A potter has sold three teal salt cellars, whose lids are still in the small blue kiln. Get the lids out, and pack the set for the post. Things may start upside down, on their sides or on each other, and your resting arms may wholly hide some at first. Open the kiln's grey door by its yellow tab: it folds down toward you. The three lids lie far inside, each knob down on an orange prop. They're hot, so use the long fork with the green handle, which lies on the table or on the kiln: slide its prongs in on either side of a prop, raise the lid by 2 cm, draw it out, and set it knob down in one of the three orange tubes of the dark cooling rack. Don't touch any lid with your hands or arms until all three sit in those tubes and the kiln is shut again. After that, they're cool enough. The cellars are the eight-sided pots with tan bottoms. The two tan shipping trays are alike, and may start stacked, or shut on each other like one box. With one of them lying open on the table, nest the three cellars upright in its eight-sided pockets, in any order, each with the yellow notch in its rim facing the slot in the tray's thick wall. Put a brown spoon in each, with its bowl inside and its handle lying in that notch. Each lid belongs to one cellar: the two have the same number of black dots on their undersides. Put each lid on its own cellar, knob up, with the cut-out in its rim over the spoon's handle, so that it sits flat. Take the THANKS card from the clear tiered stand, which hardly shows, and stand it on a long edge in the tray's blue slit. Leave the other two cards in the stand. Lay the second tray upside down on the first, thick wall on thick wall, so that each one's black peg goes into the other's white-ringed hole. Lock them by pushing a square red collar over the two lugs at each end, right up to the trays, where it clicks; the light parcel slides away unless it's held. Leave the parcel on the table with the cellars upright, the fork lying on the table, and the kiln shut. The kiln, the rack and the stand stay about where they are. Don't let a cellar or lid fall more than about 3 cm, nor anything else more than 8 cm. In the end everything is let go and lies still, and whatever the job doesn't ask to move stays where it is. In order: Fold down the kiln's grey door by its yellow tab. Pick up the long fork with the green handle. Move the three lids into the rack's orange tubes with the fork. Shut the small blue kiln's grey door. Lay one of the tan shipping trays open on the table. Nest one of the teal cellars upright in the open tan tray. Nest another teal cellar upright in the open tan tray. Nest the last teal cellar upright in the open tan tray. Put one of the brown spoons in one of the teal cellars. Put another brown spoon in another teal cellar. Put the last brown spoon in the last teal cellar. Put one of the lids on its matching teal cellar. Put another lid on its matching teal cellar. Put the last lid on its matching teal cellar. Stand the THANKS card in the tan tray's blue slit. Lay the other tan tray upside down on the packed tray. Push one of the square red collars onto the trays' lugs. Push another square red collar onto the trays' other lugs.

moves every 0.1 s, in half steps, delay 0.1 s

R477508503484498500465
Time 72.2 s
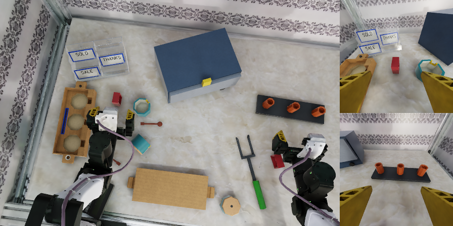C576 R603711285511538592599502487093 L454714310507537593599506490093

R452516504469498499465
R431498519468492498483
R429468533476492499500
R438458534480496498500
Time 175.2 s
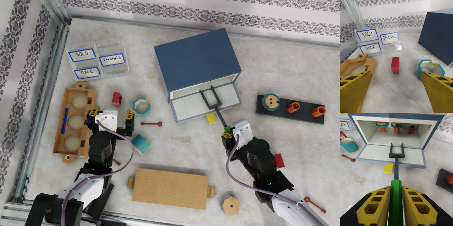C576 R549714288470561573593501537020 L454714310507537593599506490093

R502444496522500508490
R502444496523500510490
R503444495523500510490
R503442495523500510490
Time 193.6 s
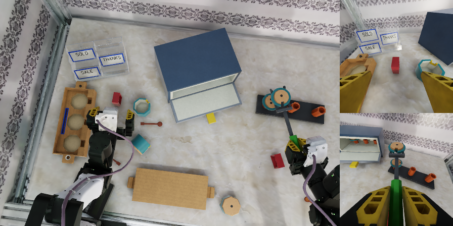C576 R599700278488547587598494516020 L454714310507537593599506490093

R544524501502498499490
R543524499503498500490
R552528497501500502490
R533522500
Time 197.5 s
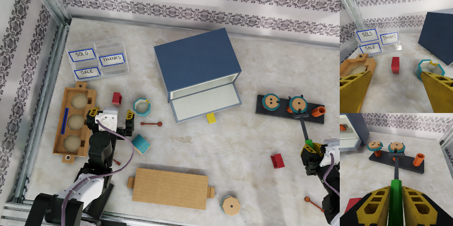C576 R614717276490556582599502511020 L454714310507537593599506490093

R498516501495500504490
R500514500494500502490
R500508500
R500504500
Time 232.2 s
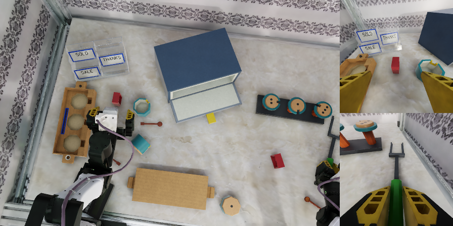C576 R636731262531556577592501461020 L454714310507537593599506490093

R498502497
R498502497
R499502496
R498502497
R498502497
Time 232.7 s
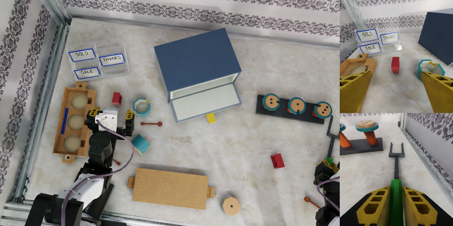C576 R636731262531556577592501462020 L454714310507537593599506490093

hold
hold
hold
R500502500500500500526
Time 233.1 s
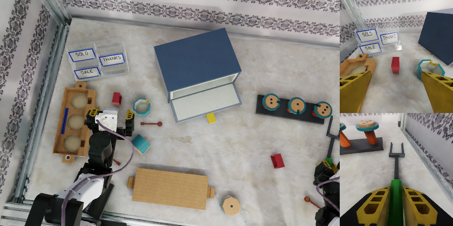C576 R636731262531556577592501462020 L454714310507537593599506490093

R500502500500500500526
R500502500500500500521
R498504497
R498506497
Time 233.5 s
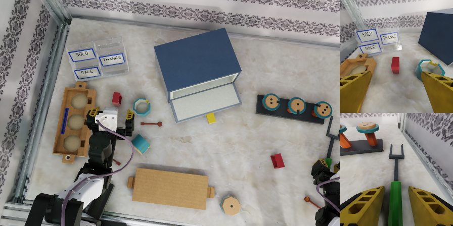C576 R636730262532555578592501462045 L454714310507537593599506490093

R498506497
R489490480489502509500 L500498490491512507471
R480474462482504516500 L498496478480522516471
R462452474486500511513 L494486482476530521485
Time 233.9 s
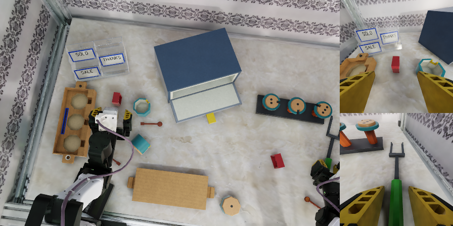C576 R635729261530557576592502461045 L453715309508540591599508488065

R447448491489496506513 L495480491477536523500
R435466505489494506507 L498490497477538523500
R429478513491492505500 L500506490476540524500
R434474519494494502500 L500510484476540524500
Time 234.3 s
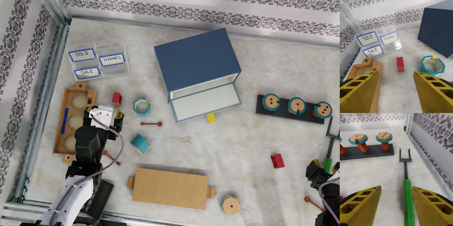C576 R625721262526558577594502467057 L449710309514548586596516475064

R433470525497494500500 L499504486477540523500
R460474517 L504496489485534517500
R462470520500498497500 L505492491487534516500
R457464526502496496500 L503494488485534517500
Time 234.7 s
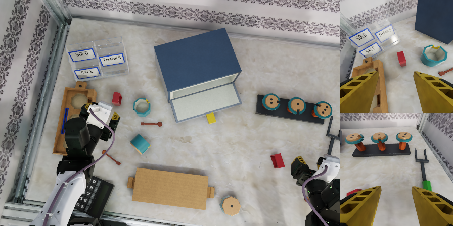C576 R614720264520560577596502473057 L447711309520558579590522461064

R436456535505490496500 L497490490485534520500
R455456530505496496500 L501490492488530514500
R460456529506498498500 L501496489487530516500
R454456532505496496500 L499500486484532515500
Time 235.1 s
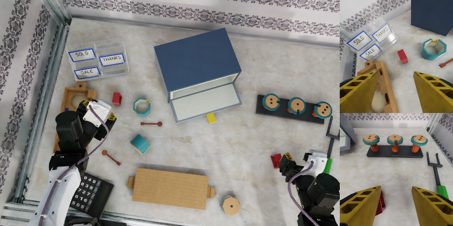C576 R603717269514560579598501481057 L445709309523563574583528451064

R437454537506492498500 L494500487481534518500
R454458532506494498500 L499504488483530514500
R455466530504496499500 L500512484480530513500
R448476531502494499500 L499518480477530513500
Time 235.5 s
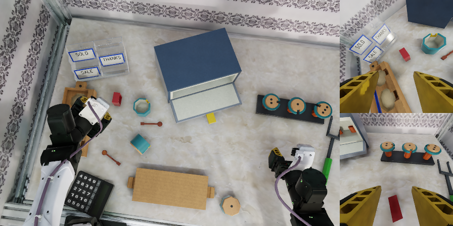C576 R592713273508557581599501489057 L443707310525568569574533441064

R430476535502490499500 L495514484477532516500
R446472532503492500500 L498510484479528512500
R448474534504494499500 L498510481479530512500
R442478536504492499500 L498512478477530513500
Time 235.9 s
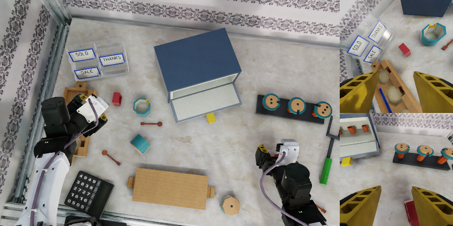C576 R581713277501558581600501497057 L440707310525575562564535432064

R424480540504488499500 L495512481477532513500
R440474537506492501500 L499512480479528509500
R441468542508492501500 L497512477477526510500
R435468544508492501500 L496512475476528511500
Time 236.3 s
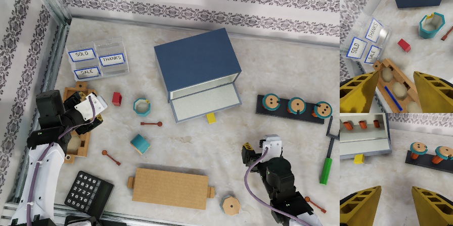C576 R570715280495561579600501506057 L438706310525580554553535423064

R421474545508488501500 L493510478474528513500
R439476538508492501500 L493512478477524510500
R440474540508492501500 L490514475476524511500
R435472544508492501500 L486516473474524515500
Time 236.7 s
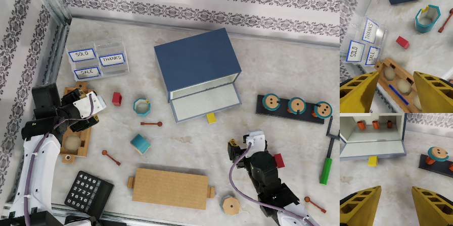C576 R558716283489562578599500514057 L437705311525584547542534416064

R418472547510488503500 L481512476472526517500
R434472539510490503500 L486514476476522514500
R438480541510492503500 L483514472472524517500
R436484548508490504500 L481516469469526519500
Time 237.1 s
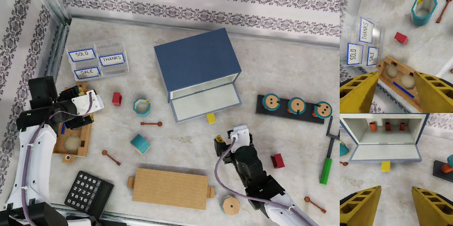C576 R547716287483561577598500522057 L434704312523589540530533410064

R436486548508490504500 L480514472471526518500
R452494546507494502500 L478512472469530522500
R469502542507496502500 L476512470465536527500
R480498533507498502500 L473512475465538530500
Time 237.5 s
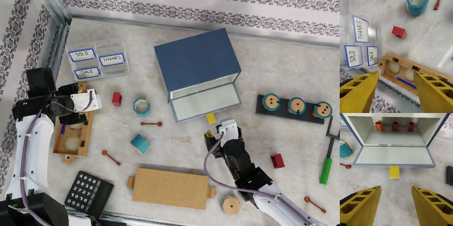C576 R540719292480561576597500525057 L431703314517593532515530406064

R486488524507498502500 L473514478466540532500
R489474521508498504500 L478536472466534524500
R489472521508498504500 L488552469467526516500
R489474519507498502500 L497562467469520509500
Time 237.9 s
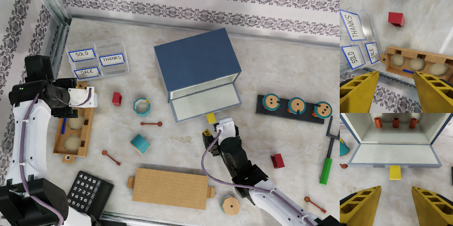C576 R540721293480562576597500525057 L426704316508597524498524403064

R489474519507498502500 L502556470472516507500
R492478516 L505544473477514506500
R496488508 L509538473477510503500
L512536473477508500500
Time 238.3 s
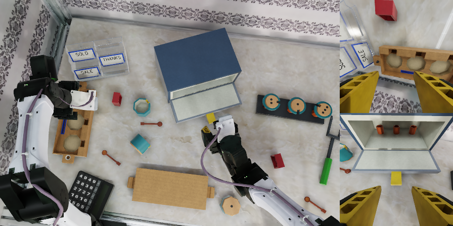C576 R538718295479559578597501525057 L424710315505598518493519402064

L515536473479506499500
L515536473478506497500
L515536473478506497500
L515534473479504496500
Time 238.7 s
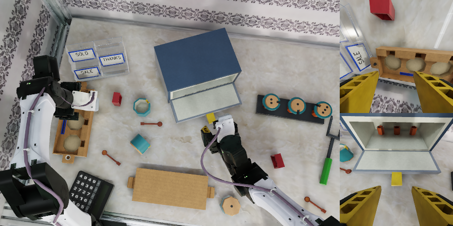C576 R538718295479559578597501526057 L425713315506599515493516402064

L515526473480504498500
L513518474483504498500
L513518474483504498500
L513518474483504498500
L513518474483504498500
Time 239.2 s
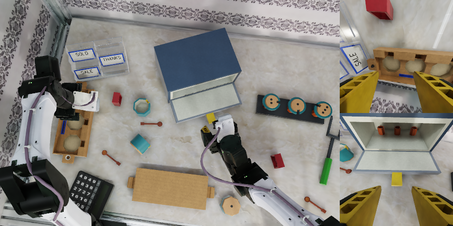C576 R538718296479559578597501526057 L425714315506599514493514401064

L513516474483504498500
L508508478487504500500
L503502485492502499500
L501496492
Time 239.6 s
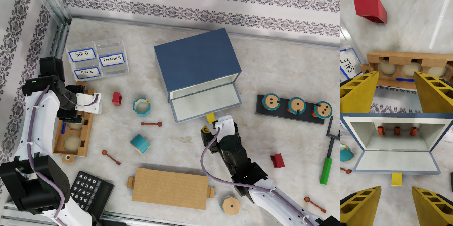C576 R538718296479559578597501526057 L427716312507599508491508401064

L499498496
hold
hold
hold
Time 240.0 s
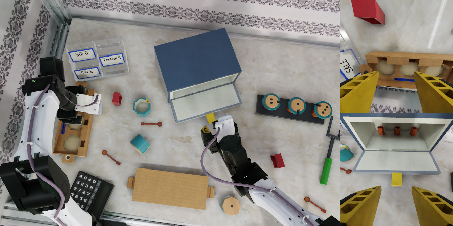C576 R538718296479559578597501526057 L427716312508600507491507401064

hold
R499510511500500500489 L501512502498500501500
R496516521501500502489 L504524502494500499500
R494528528501500502494 L506534501492502499500
R495536527 L507536502492502499500
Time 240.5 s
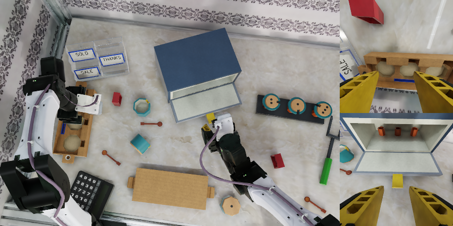C576 R537719297478559578596501527047 L427719311508600504491504401064

R500528523 L508524504
R499518521 L508516507497502500500
R499510521 L506514508
R499512521504502502500 L505516506
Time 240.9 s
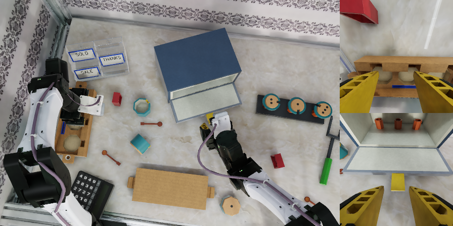C576 R536724299478560577596501526047 L428722311508600500490501400064

R501516517 L504516505497500500500
R503512513 L504518505
R503508510 L505522506497500500500
R505504509 L505518506
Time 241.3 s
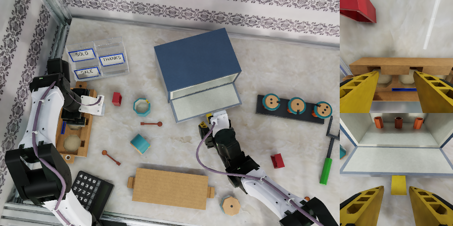C576 R536725300478560577596501526047 L428725311509600498490499400064

R505504509 L505510506
R505506509 L503504508
R505506509 L503502508
R505506506 L503502508
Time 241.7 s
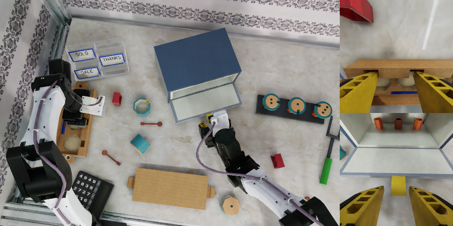C576 R536725301479560577597501526047 L428726311509600497490497401064

R502500503 L503502508
R500498503 L503502508
L501502507
L501502504
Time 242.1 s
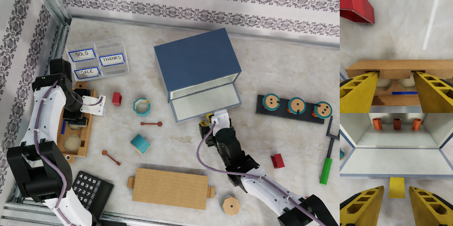C576 R536725302479559578597501526047 L428726311509600498489499401064

hold
hold
hold
hold
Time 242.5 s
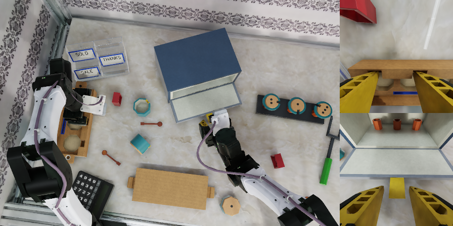C576 R536725302479559578597501526047 L428726312509600498490499401064

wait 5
R502502499499500498495
R502502499499500498495
R502502499499500498495
R502502499499500498495
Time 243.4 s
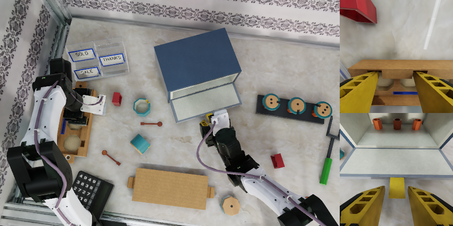C576 R536725302479559578597501526041 L428726312509600498490499401064

R502502499499500498495
R502502499499500498495
R502502499499500498495
R502502499497500500495
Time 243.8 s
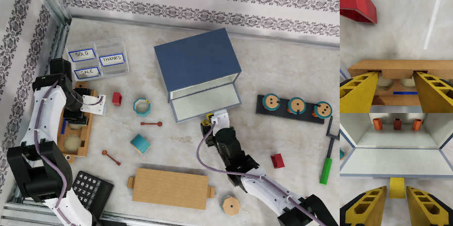C576 R536725302479559578597501526034 L428726312509600498490499401064

R502502499497500500495
R502502499498500501495
R502502499500500500495
R499500498500500500495
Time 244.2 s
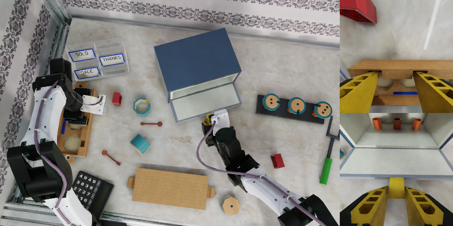C576 R537725302479559578597501526027 L428726312509600498490499401064

R499502498500500500495
R499500498500500500495
R499500498500500500495
R502492493496500498508
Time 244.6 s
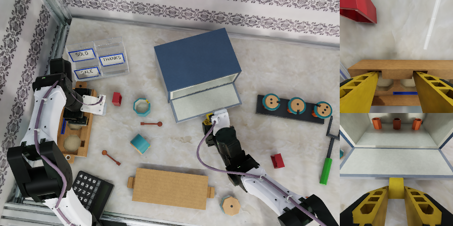C576 R537725302479559578597501526026 L428726312509600498490499401064

R504484489492500496500
R503468490490500497500
R503454490490500497500
R500440497493500498500
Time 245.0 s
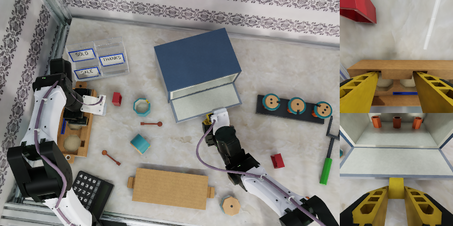C576 R537725302480562576597500526026 L428726312509600498490499401064

R500428503
R497422510
R495414517
R493410523507500505500
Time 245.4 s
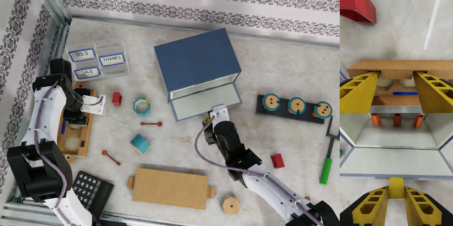C576 R537722302482568571596499526026 L428726312509600498490499401064

R491404530511500507500
R488400540513500507500
R486396547517500509500
R485392555520500509500
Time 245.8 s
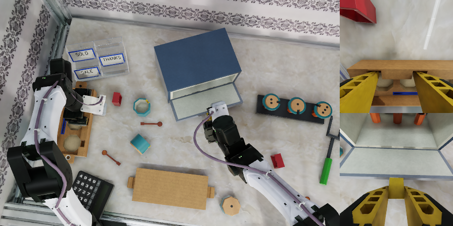C576 R537720302483574565596499527026 L428726312509600498490499401064

R481388563524502511500
R479388570527502512500
R477390577530502512500
R478398581531502514500
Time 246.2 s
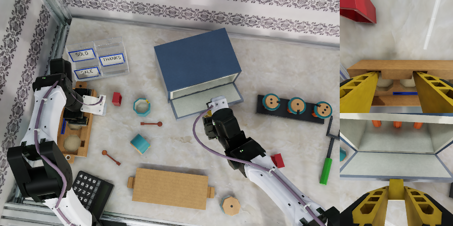C576 R536714304483576563596499527026 L428726312509600498490499401064

R476408583530502512500
R476422580526502510500
R478436576522502508500
R481450569519500508500
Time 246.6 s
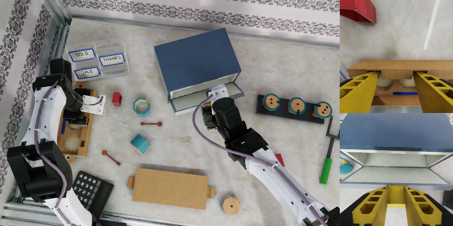C576 R534704312482571568596500526026 L428726312509600498490499401064

R482462560513500507500
R484472554509500505500
R486478550507502502500
R490488536
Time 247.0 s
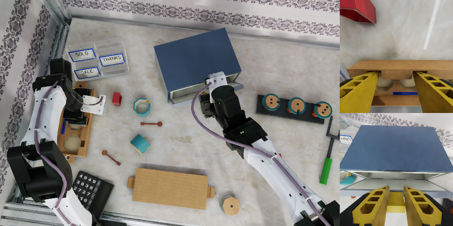C576 R532699320481568570597500526026 L428726312509600498490499401064

R491492530
R491494525
R491492527
R491494525
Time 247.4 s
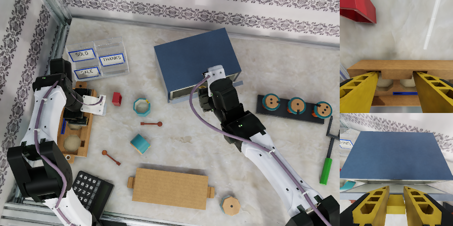C576 R531698323481568571597500526026 L428726312509600498490499401064

R492494522
R491492525505500503500
R490492526505500503500
R491492525505500503500
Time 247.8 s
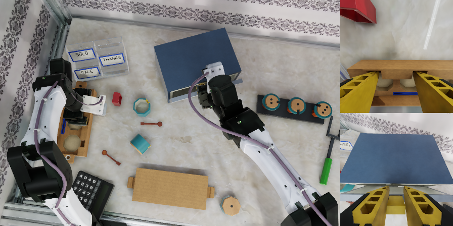C576 R531698325481568571597500525026 L428726312509600498490499401064

R492494519505500503500
R494494512505498503500
R494496512505498503500
R494496512505498503500
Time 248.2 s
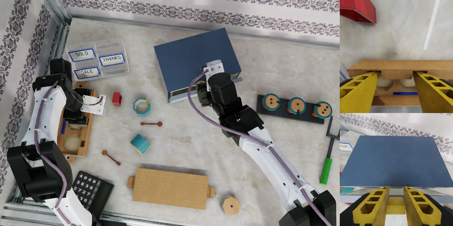C576 R530697326481568571597500525026 L428726312509600498490499401064

R494496512505498503500
R494496512505500503500
R496496511
R495496509
R497496505
R497498502
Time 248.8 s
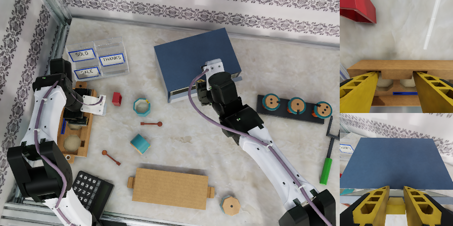C576 R530697328480567572597501526026 L428726312509600498490499401064

hold
hold
R497500505
R496500511499500498500
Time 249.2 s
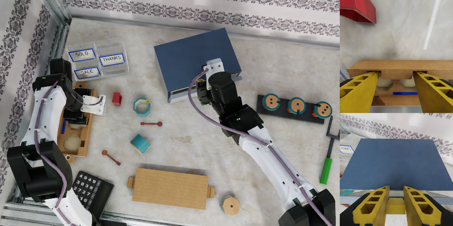C576 R530697328480566572597501526026 L428726312509600498490499401064

R494500515
R494500512
R497502502
R499502498493498498500
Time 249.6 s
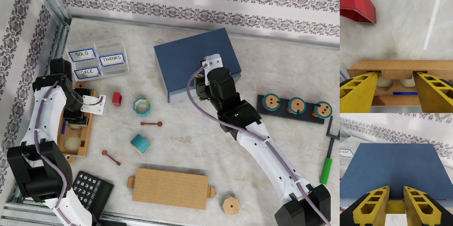C576 R529696332480565573597501525025 L428726312509600498490499401064

R497500502496498498500
R497498505
R497496505
R497496505
